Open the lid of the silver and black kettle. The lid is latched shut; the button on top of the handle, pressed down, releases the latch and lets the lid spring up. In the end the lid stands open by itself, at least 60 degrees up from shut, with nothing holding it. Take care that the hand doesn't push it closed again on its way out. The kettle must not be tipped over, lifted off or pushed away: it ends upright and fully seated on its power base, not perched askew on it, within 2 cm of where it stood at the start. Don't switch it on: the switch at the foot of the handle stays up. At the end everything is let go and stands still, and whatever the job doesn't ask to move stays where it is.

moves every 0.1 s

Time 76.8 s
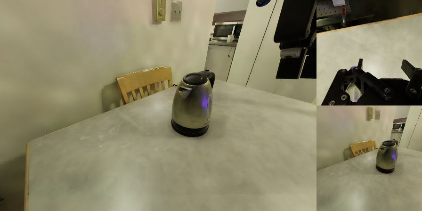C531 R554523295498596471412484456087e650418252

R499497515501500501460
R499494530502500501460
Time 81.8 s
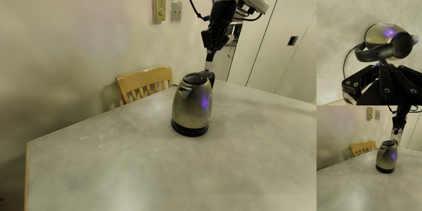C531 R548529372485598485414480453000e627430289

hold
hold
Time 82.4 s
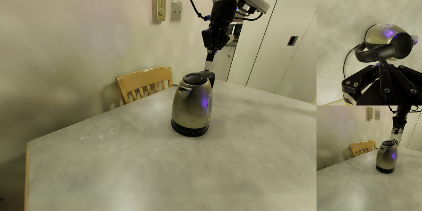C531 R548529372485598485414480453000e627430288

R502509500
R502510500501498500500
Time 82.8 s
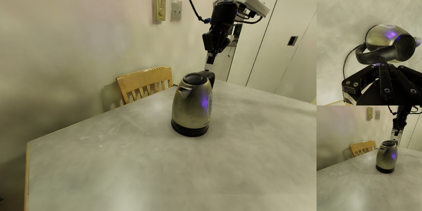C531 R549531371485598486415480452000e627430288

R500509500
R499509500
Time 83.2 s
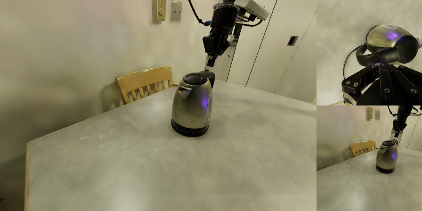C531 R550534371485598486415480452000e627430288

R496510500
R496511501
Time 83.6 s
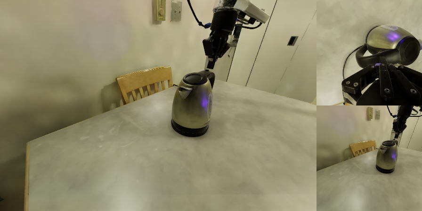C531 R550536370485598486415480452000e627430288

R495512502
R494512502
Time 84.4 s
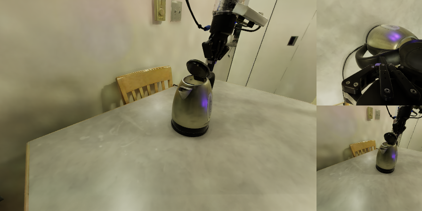C531 R549537370485598487415480451000e626430289

hold
hold
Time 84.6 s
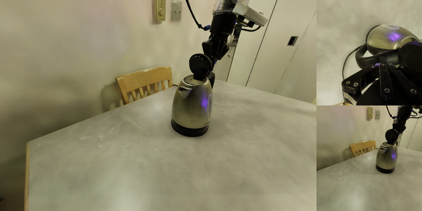C531 R549537370485598487415480451000e626430289

R504486503499501500540
R508472507498502499540
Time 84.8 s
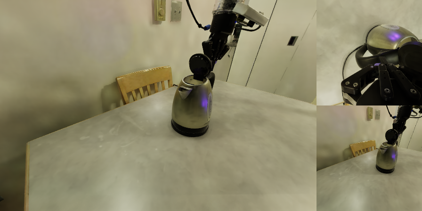C531 R550536370485598487415480451007e627430288

R515454514498502499540
R521441521498501499540
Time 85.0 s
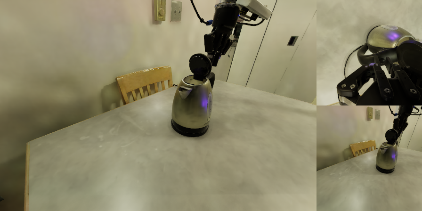C531 R552531372485598486414480452026e628429288

R524439526499501499540
R526443528499500499540
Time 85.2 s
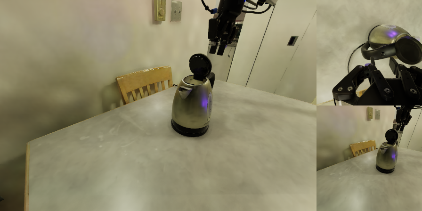C531 R555521375484598486414479453044e630428287

R518463521499500499540
R510481513499500498539
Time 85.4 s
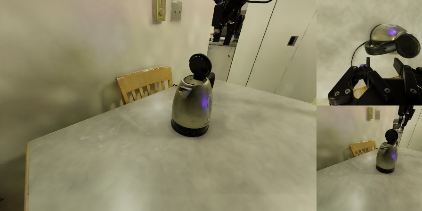C531 R559515378484598486414479453062e632427286

R503495507499499498530
R499500504499499498520
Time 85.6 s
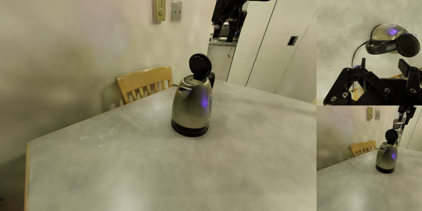C531 R559514378484598486414479453081e632427287

R499500504499499498511
R499500504
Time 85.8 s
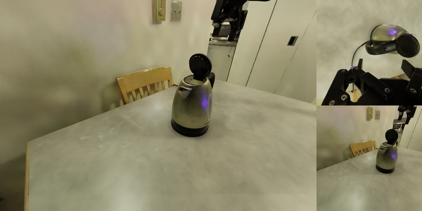C531 R559514378484598485414479453087e632427287

R499500505
R498501505
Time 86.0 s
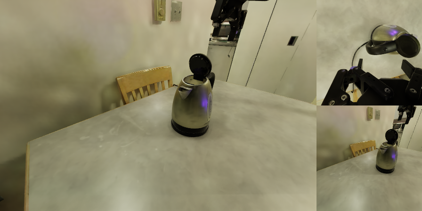C531 R559514378485598485414480453087e631428287

R498501504
R499500502
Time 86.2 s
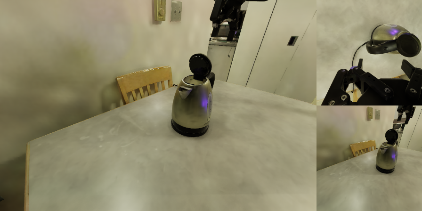C531 R559514379485598485414480453087e631428288

hold
hold
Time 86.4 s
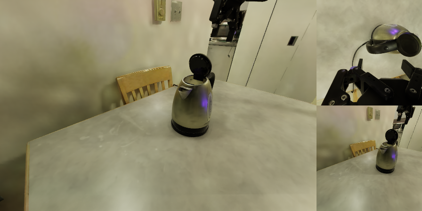C531 R559514379485598485414480453087e631428289

hold
hold
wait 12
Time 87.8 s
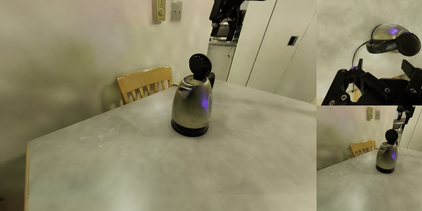C531 R559514379485598485414480453087e631428288

R501501499
R501502499
hold
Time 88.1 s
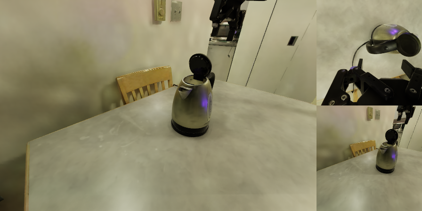C531 R559514379485598485414480453087e631428288

hold
hold
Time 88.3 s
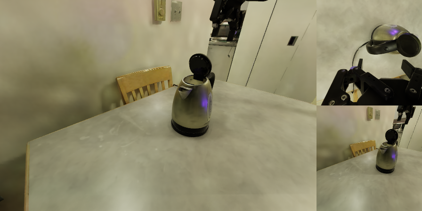C531 R559514379486598485414480453087e631428288

hold
hold
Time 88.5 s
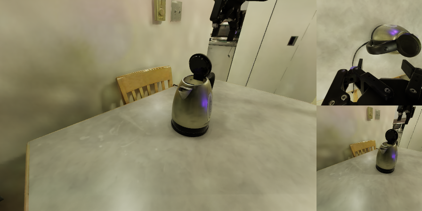C531 R559514379486598485414480453087e631428288

hold
hold
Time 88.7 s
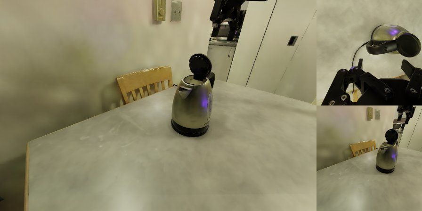C531 R559514379486598485414480453087e631428288

hold
hold
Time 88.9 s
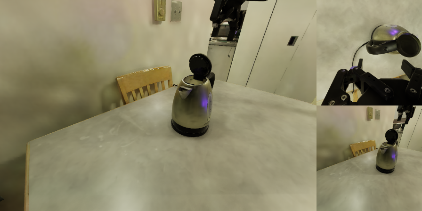C531 R559514379486598485414480453087e631428288

hold
hold
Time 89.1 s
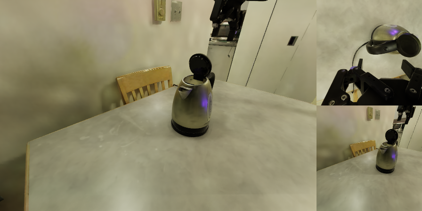C531 R559514379486598485414480453087e631428288

hold
hold
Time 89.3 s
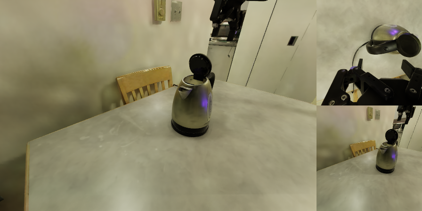C531 R559514379486598485414480453087e631428288

done
